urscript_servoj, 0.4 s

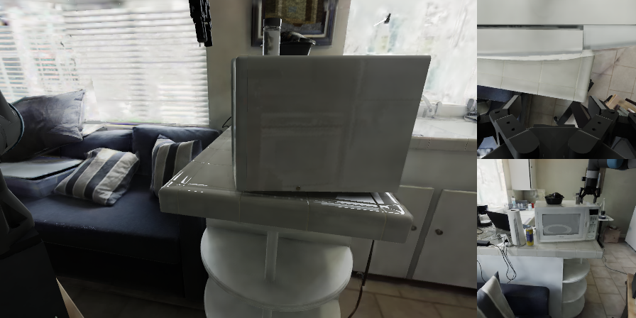R joints -205 -97 99 -98 -94 30, 471 -85 349, 7 -10 -99, -81 -58 0, 84. Camera 13 -541 277, 75 57 -34, 61 -79 1
servoj([-3.5703, -1.6933, 1.7225, -1.7018, -1.6330, 0.5193])
rq_move(2)

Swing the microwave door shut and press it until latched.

servoj([-3.5671, -1.7015, 1.7125, -1.6854, -1.6319, 0.5225])
rq_move(1)
